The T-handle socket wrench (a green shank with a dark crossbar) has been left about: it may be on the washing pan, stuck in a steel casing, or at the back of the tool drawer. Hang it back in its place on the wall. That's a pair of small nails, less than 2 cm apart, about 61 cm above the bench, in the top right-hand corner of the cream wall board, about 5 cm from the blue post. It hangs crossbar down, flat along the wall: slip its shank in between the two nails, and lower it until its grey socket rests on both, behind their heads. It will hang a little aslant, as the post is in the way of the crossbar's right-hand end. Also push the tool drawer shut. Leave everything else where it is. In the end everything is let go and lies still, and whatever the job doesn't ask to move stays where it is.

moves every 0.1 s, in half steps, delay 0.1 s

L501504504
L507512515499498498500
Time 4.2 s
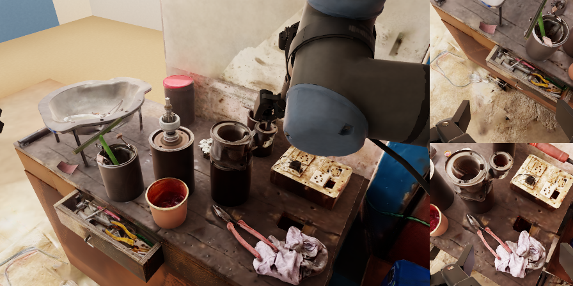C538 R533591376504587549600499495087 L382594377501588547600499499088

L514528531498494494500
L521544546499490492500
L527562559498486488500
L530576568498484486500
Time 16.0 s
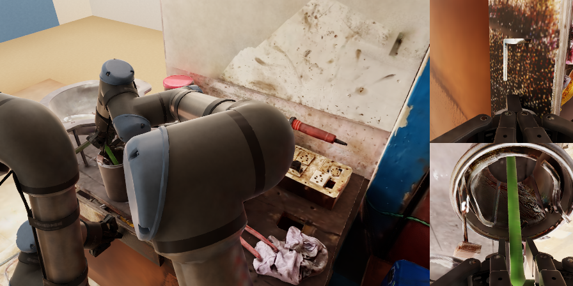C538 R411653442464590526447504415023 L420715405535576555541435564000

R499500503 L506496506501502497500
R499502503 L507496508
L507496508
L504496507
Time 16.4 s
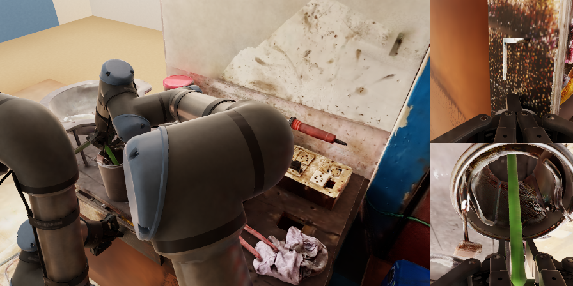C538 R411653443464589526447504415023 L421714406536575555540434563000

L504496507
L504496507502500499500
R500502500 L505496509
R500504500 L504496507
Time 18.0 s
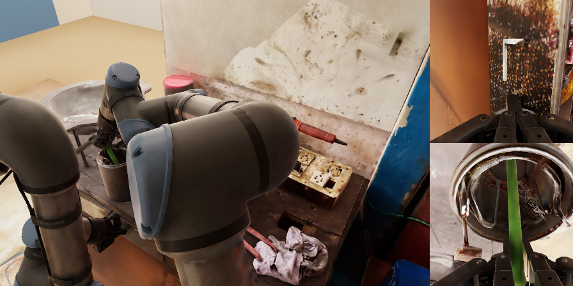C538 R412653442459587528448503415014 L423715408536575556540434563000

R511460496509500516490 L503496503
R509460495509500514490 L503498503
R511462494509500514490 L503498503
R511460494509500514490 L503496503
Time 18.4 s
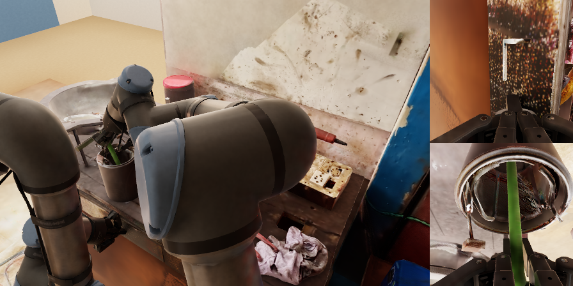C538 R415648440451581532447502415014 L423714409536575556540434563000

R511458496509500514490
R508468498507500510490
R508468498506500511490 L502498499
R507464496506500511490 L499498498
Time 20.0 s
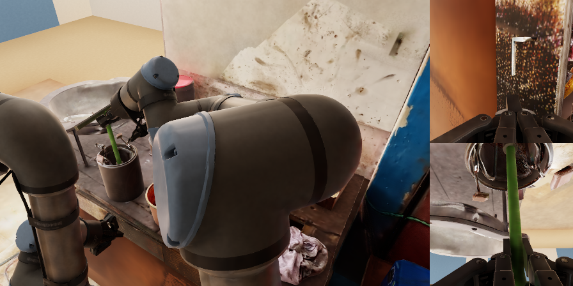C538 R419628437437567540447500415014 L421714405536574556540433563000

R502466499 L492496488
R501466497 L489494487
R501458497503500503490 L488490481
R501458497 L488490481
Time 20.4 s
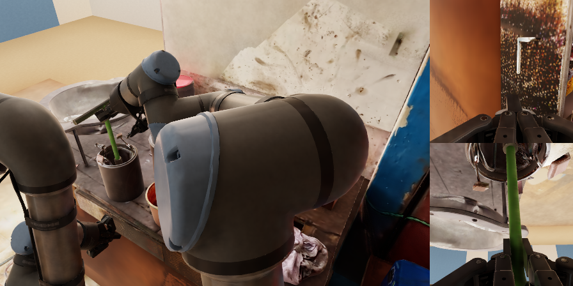C538 R419622437436565540447500415014 L419713403536575556540433563000

R502468499 L492492488
R502468499503500503490 L493492490
R501470497 L493490490
R501464497 L491490486
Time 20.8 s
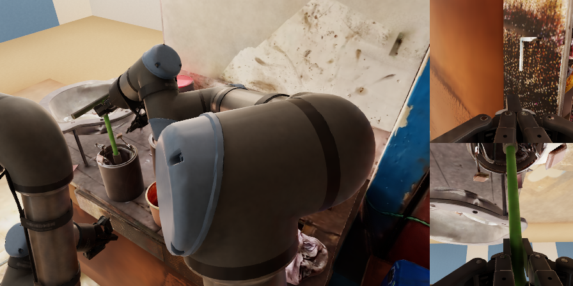C538 R419619437435564541447500415014 L418711401536575556540433563000

R501466497503500503490 L493490490
R501470497 L493492490
R501472497 L493492492
R500474500 L493492492
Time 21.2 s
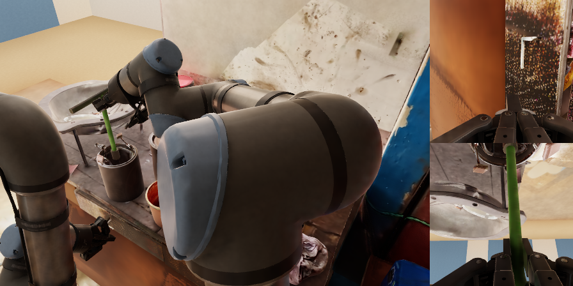C538 R419614437434562541447500415014 L417710399536575556540433563000

R502476499501500502490 L494492494
R502478499 L494492494
R501478497 L496494493
R501480497503500501490 L496494493
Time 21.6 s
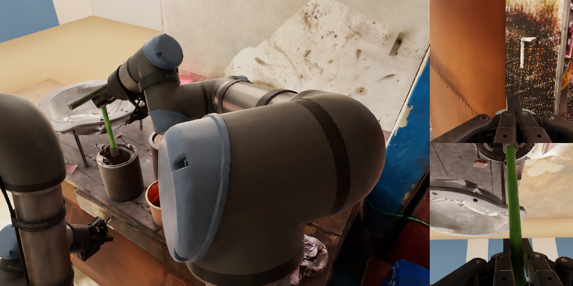C538 R419612436434562541447499415014 L416709398536574556540433563000

R501482497 L496496493
R501482497 L496494495
R500482500 L496496495
R500482500503500503490 L497496497
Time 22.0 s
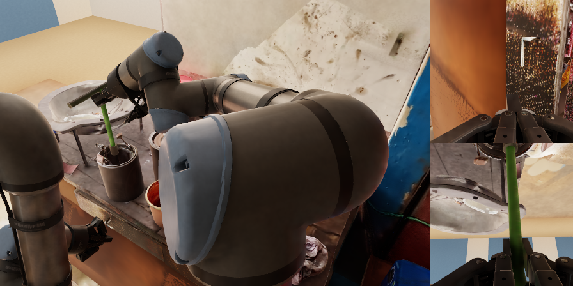C538 R419610436433562542447500415014 L416708397536575556540433563000

R499484498 L497496497
R501484497 L497496497
R501484497 L496496495
R502484499 L496498495
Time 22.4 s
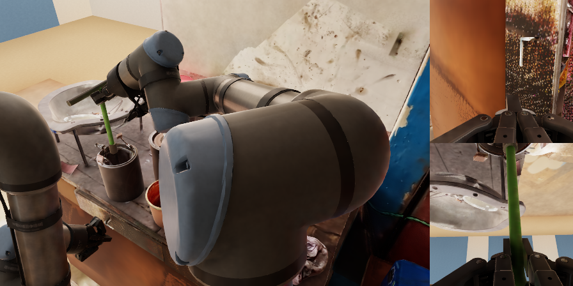C538 R419609436433561542447500415014 L415707397536575556540433563000

R500484500 L497496497
R500484500 L497496497
R501484497 L497496497
R501486497 L496498495
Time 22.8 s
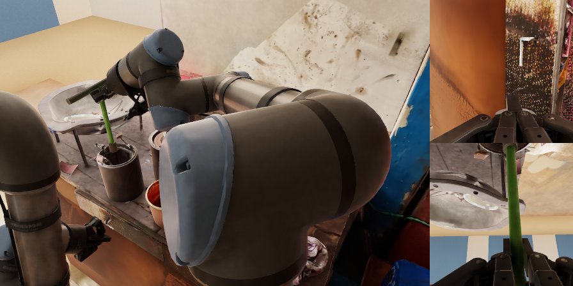C538 R419608436433561542447500415014 L415707396536575556540433563000

R501484497 L497498497
R499486498 L499496496
R501486497 L499496496
R499488498 L499498496
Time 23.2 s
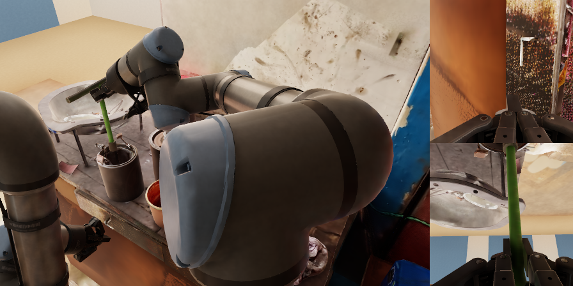C538 R419607436433561542447500415014 L415706396536574556540433563000

R501490497
R500492500
R500492500
R500494500
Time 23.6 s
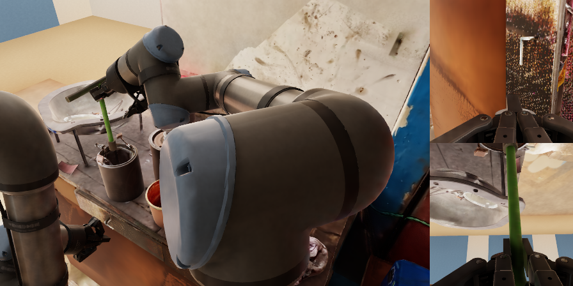C538 R419606436433560542447500415014 L415706396536574556540433563000

R500496500
hold
hold
hold
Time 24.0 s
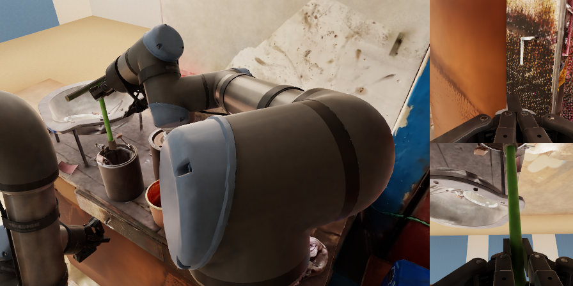C538 R419606436433560543447500415014 L415706396536575556540433563000

hold
R504496499503498501490
R512486498510496499490
R526474496523494493490
R538458494536492487490
R551446490545490482490
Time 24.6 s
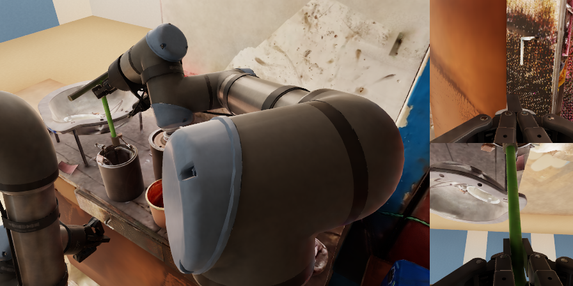C538 R422603435433558546449509414014 L415706396536575556540433563000

R561436487552488479490
R569428480559488473490
R574424476564488469490
R581420470566490464490
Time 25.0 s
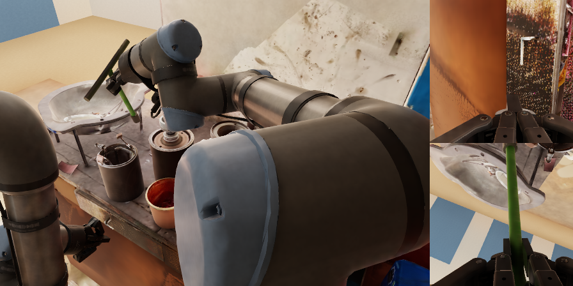C538 R435589432438549561461548421014 L415706396536575556540433563000

R583422465566490462490
R583422459565494460490
R582424455565496459490
R582430453561498460490
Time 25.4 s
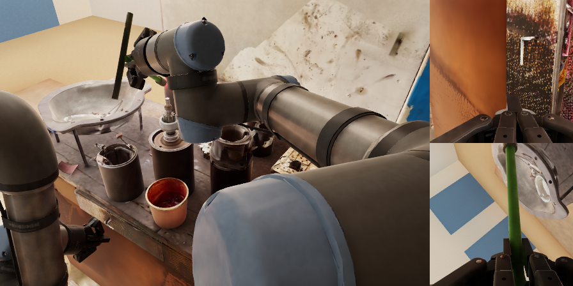C538 R450575425445535575481583447014 L415706396536575556540433563000

R577436452556500459490
R569446453549502462490
R558454457544504465490
R549464462535504472490
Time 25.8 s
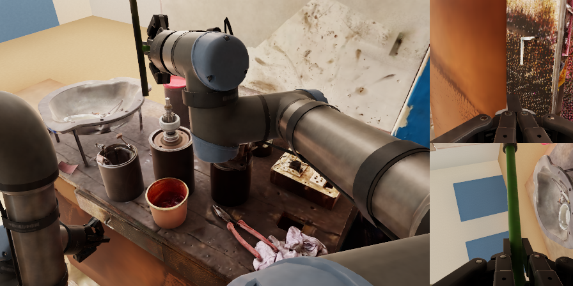C538 R461566417451523584501597474014 L415706396536575556540433563000

R537472471527504479490
R524482482515504487490
R510492493506502494490
hold
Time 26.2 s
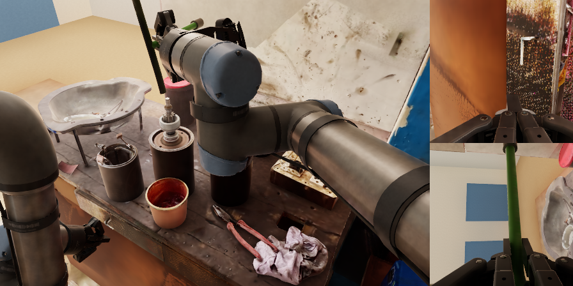C538 R468560412456516588513598489014 L415706396536575556540433563000

hold
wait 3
R504500507504502499490
R520496525509506495490
R544492551517510486490
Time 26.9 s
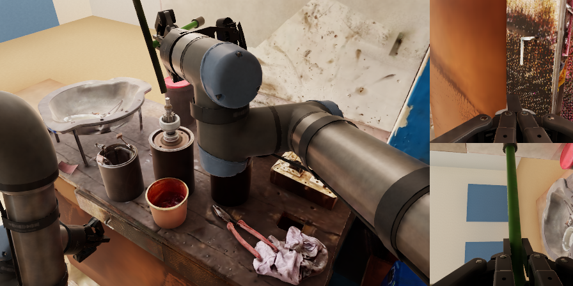C538 R468561413456515589514599490014 L415706396536575556540433563000

R570486576524518478490
R595484596532524469490
R622484608537530463490
R647486613539536456490
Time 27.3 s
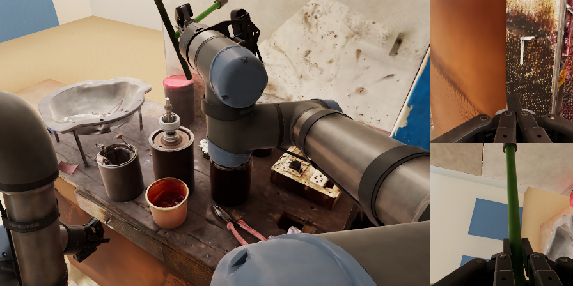C538 R484558429471504596531595506014 L415706396536575556540433563000

R668488613539542452490
R686492605540548447490
R704498593537552444490
R712506573534556443490
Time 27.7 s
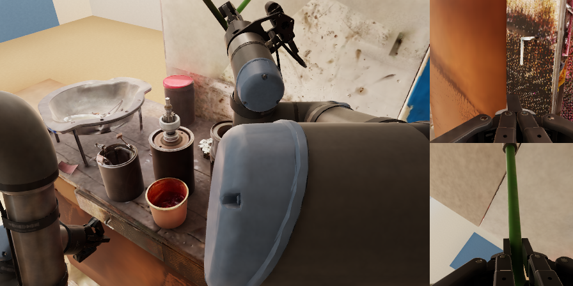C538 R513556446494487599558580514014 L415706396536575556540433563000

R719516555530560442490
R718526534527562445490
R712532513521564447490
R699538493517562453490
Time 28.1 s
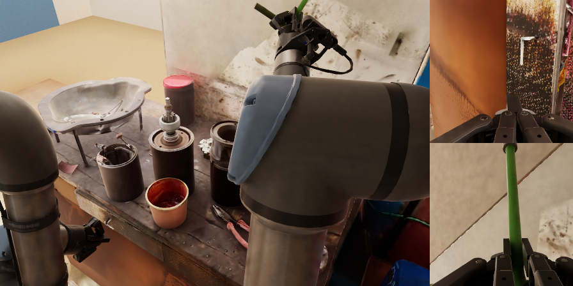C538 R552559455522465591585552499014 L415706396536575556540433563000

R682542480511560457490
R663546471509556463490
R638544467507550468490
R611538465505540475490
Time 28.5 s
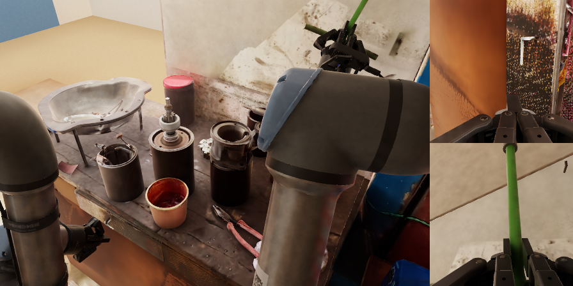C538 R587567450544448573590528466014 L415706396536575556540433563000

R581530470503530482490
R549520482503518489490
R521512493501508496490
R506506500
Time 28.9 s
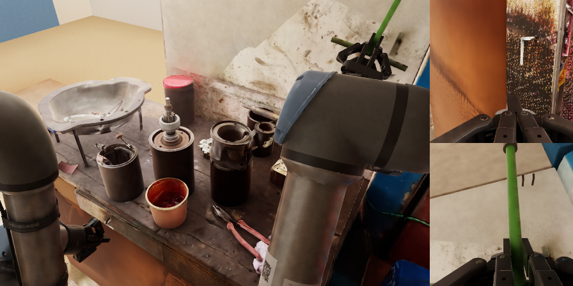C538 R598570446549443566586521454014 L415706396536575556540433563000

hold
hold
hold
R519504509
R555512520
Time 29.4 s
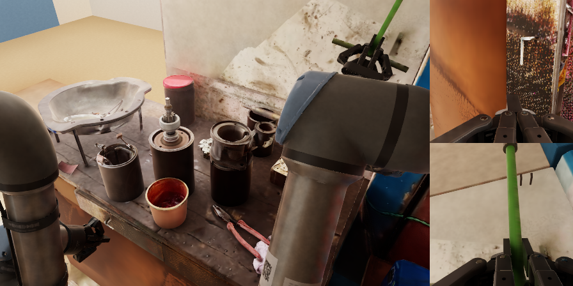C538 R599571446549443566586521454014 L415706396536575556540433563000

R570516524
R547514517
R514508506
R501504502
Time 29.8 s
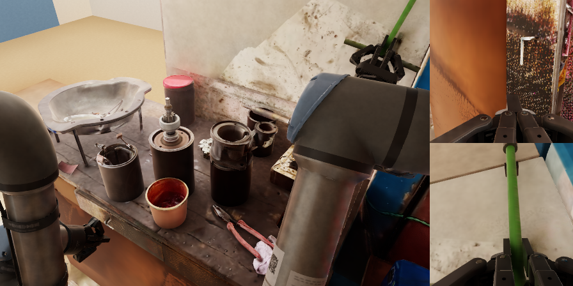C538 R608573449549443566586521454014 L415706396536575556540433563000

R501504502
R501504502
R501504502
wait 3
R502502506502498499490
R505502509502494499490
R506500511504492499490
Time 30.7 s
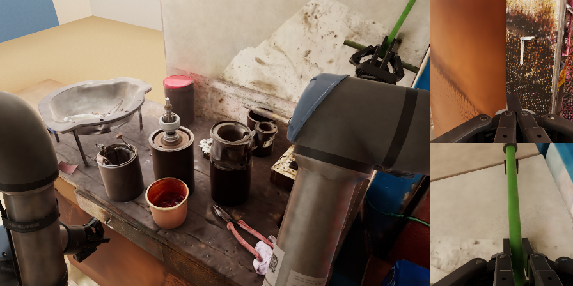C538 R608574451548443566587521455014 L415706396536575556540433563000

R506498506504492499490
R504498507
R506498505
R504498505
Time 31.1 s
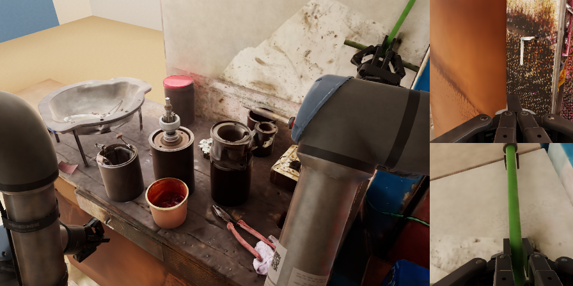C538 R609574452546442567588521458014 L415706396536575556540433563000

R506498506
R507500508
R507500508
R504500505
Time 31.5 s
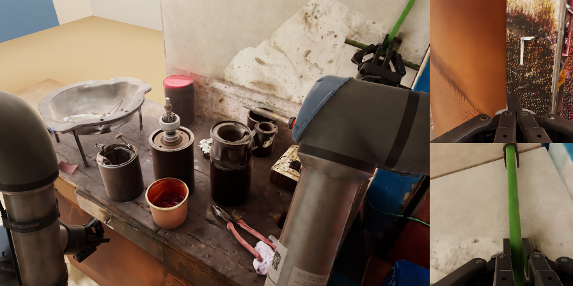C538 R610573453546442567588521458014 L415706396536575556540433563000

R504500505
R504500505
R504500507
R504500505
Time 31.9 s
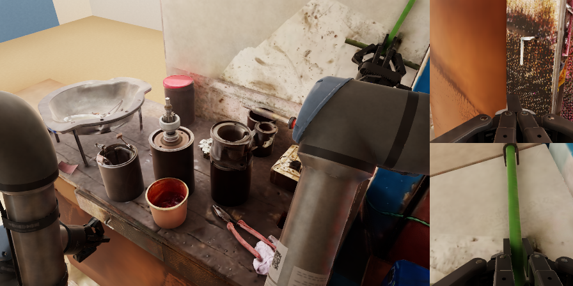C538 R610573454546442567588521458014 L415706396536575556540433563000

R504502505
R504502505
R503502503
R503502501
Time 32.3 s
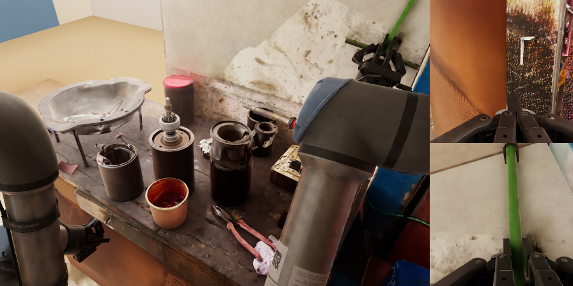C538 R611574455546442567588521458014 L415706396536575556540433563000

R500504500
R500506500
R500504500
hold
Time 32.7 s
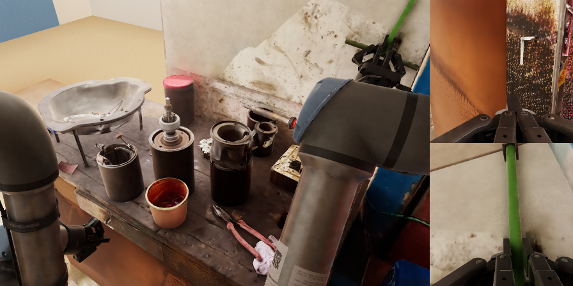C538 R611575455546442567588521458014 L415706396536575556540433563000

R499502498
R497502499
R497504499
R497504499
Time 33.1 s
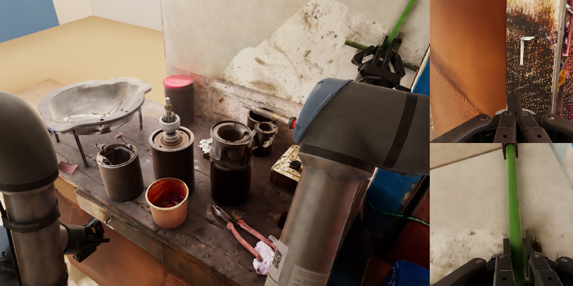C538 R611575456546442567588521458014 L415706396536575556540433563000

R499502496
hold
hold
hold
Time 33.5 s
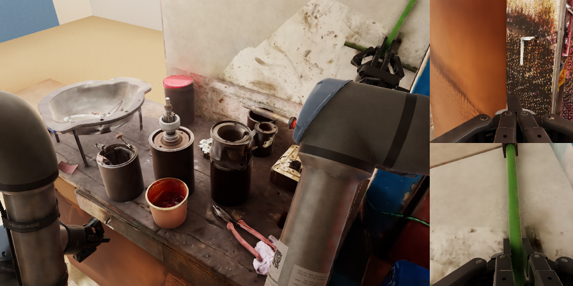C538 R611576456546442567588521458014 L415706396536575556540433563000

hold
hold
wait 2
R500500500500500500528
R500500500500500500528
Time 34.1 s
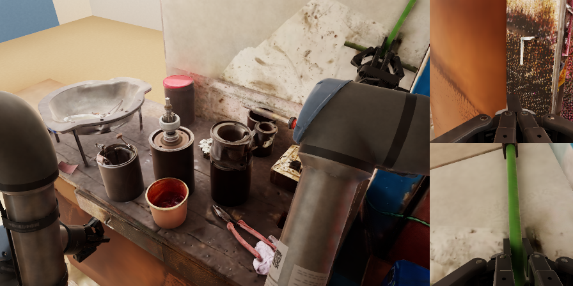C538 R611576455546442567588521458014 L415706396536575556540433563000

R499500498500500500528
R497500499500500500518
R496500493500500500506
R492500488
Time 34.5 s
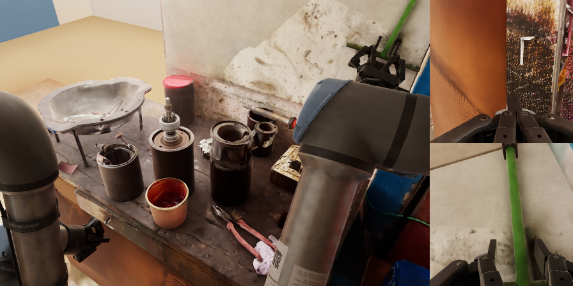C538 R610576455546442567588521458042 L415706396536575556540433563000

R487500479
R484500476
R485498480
R485498480
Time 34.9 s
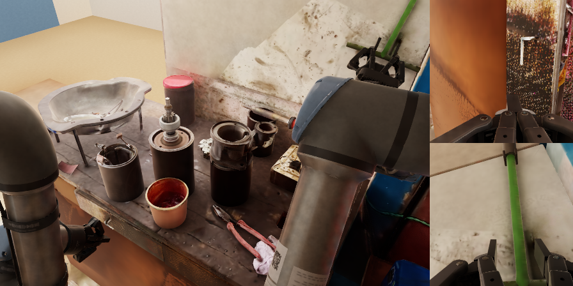C538 R608576452546442567588521458042 L415706396536575556540433563000

R485496478
R481498473
R488498483
R488496483
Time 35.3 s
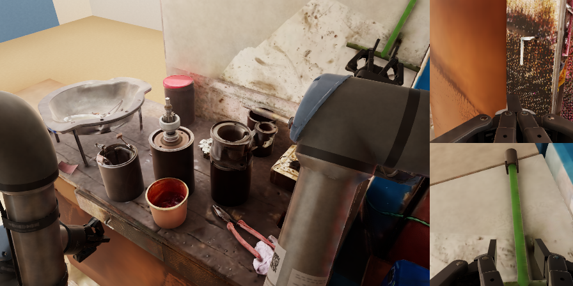C538 R606575447546442567588521458042 L415706396536575556540433563000

R488494483
R485492478
R486494481
R492496488
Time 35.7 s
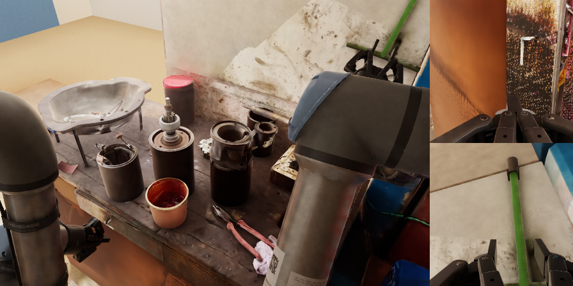C538 R603574444546442567588521458042 L415706396536575556540433563000

R493496490
R493494490
R492492488
R492494488
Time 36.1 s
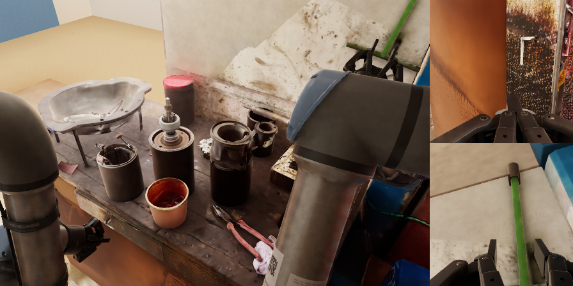C538 R602573442546442567588521458042 L415706396536575556540433563000

R493494490
R493494490
R493494492
R492490488
